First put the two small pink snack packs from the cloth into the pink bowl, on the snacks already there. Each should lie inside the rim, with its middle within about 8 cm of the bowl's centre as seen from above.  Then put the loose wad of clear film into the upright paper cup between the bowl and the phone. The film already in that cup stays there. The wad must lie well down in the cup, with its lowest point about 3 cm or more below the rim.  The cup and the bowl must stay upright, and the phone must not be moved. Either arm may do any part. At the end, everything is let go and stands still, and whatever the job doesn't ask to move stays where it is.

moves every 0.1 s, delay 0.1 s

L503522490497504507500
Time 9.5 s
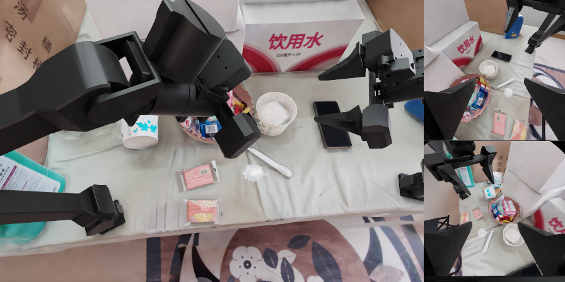C565 R547586310425562521525499597087 L516589309568564536546501411087

L504576463490513524500
L490629429484523544500
L487592448489516533500
L464585444491518536500
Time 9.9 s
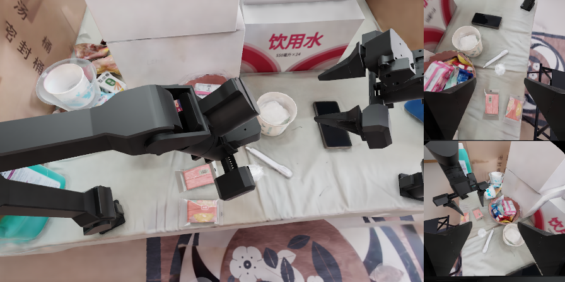C565 R547586310425562521525499597086 L512625289538592511524502403087

L444586441491520541500
L441575448493519538500
L470527480498508517500
L495504496500502503500
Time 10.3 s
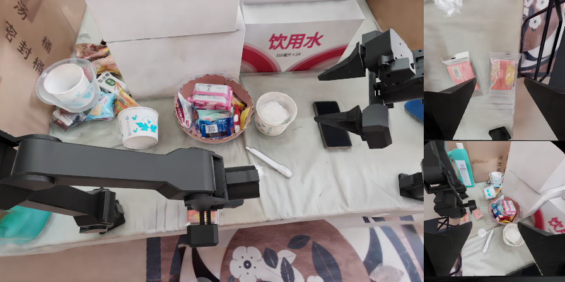C565 R547586310425562521525499597086 L494648273499600500504500400087

hold
hold
hold
L501504498500500499495
L501509496500500500495
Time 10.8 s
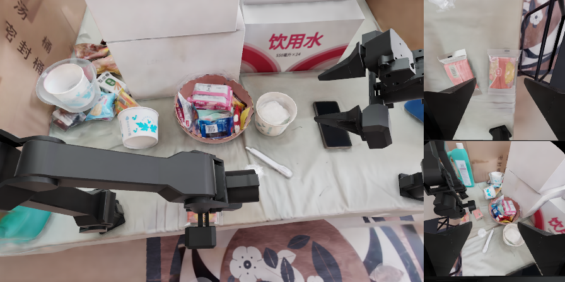C565 R547586310425562521525499597086 L495648273499600500503500400083

L500513496500500500491
L500514497500500500493
L500514499500500500495
L500513499
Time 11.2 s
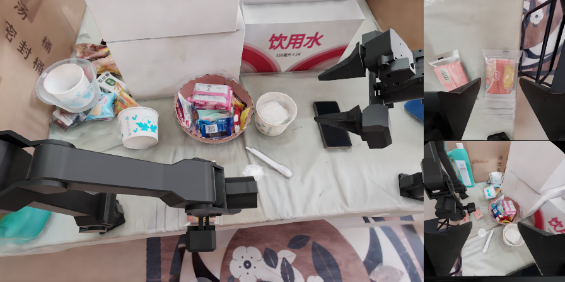C565 R547586310425562521525499597086 L495654271499600500503500400073

L500508500500500500490
L499503500500500500490
L500500500500500500490
L500500500500500500490
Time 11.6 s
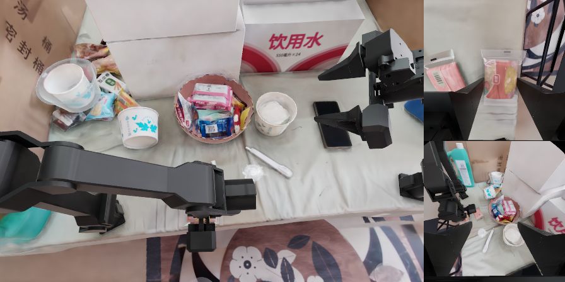C565 R547586310425562521525499597086 L494656271499600500503500400058

L500500500500500500495
L500500500500500500490
L500500500500500500495
L500500500500500500495
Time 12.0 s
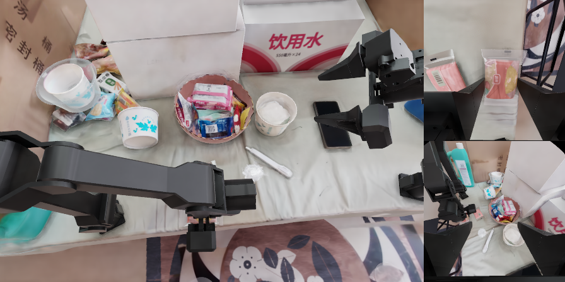C565 R547586310425562521525499597086 L495656271499600500503500400052

R504490499 L501483506500501500490
R508480498 L502467512500501500495
R512470497 L504460526500502500495
R513468496 L505461535500503500495
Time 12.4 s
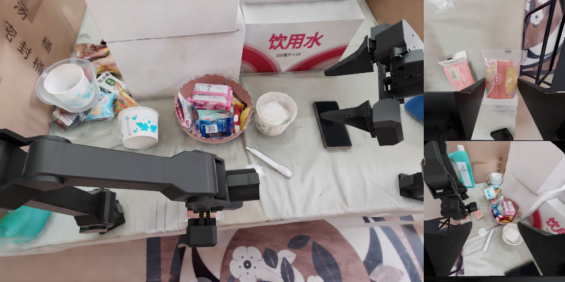C565 R550580309425562520525499597086 L495646276499600500503500400052

R514466496 L506462540501503500505
R514467496 L506462540501503500500
R513468496 L506463541
R513468496 L506463540500503500500
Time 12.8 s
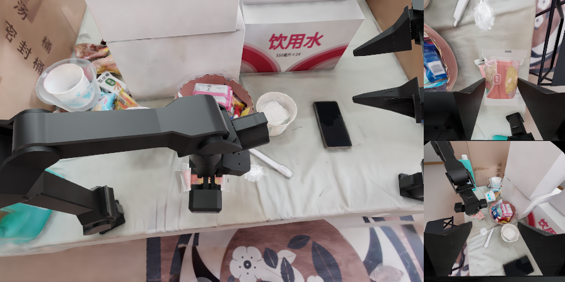C565 R555567308424562520525499597086 L498631292500600500499500400052

R508480498 L503479524
R503493499 L501493508
hold
hold
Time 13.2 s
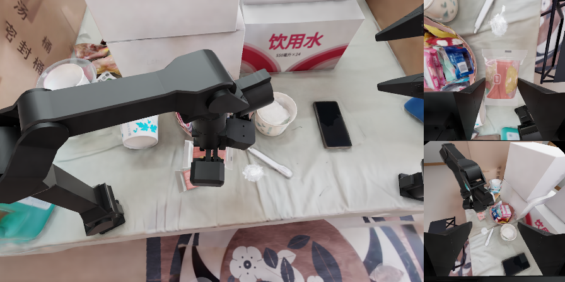C565 R557562307425562520525499597086 L499625299499600500496500400052

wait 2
L503501508
L510503531
L514507557500501500500
L512512573501502500500
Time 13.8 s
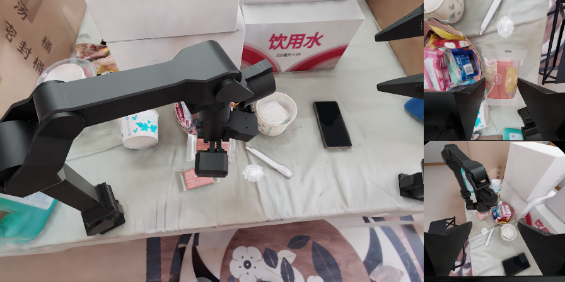C565 R557562307424562520525499597086 L503627310499600500497500400052

L506514571
L500511551501502500500
L499505523
L500501505
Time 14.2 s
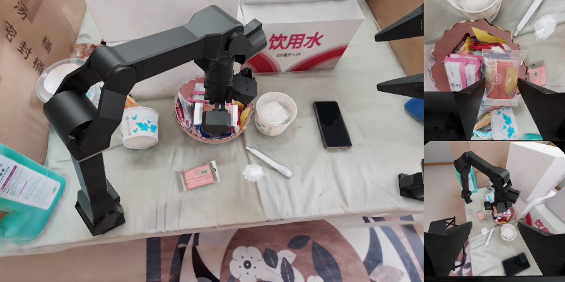C565 R557562307424562520525499597086 L504632330499600500494500400052

hold
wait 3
L499505501505500499490
L497509503510500499490
L497513503512500499490
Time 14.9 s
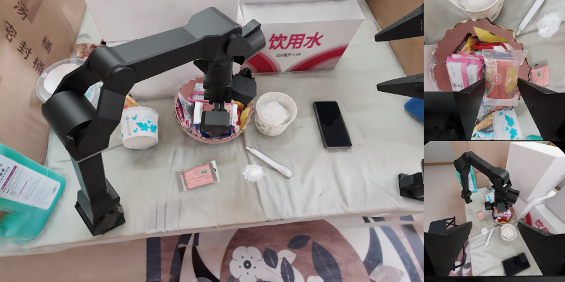C565 R557562307424562520525499597086 L503633331500600506494506400051

L497512503512499500490
L498513502512499500490
L499513501512500499490
L500508500507500499516
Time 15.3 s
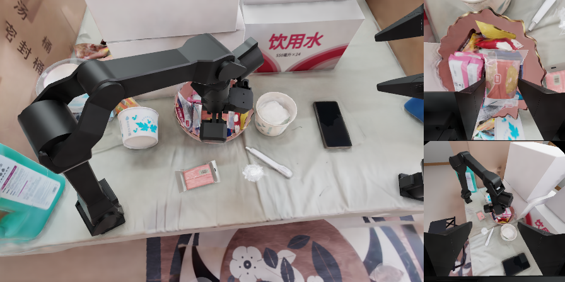C565 R557562307424562520525499597086 L503638332501597523494523403051

L500502500503500500516
L500499501501500500512
hold
hold
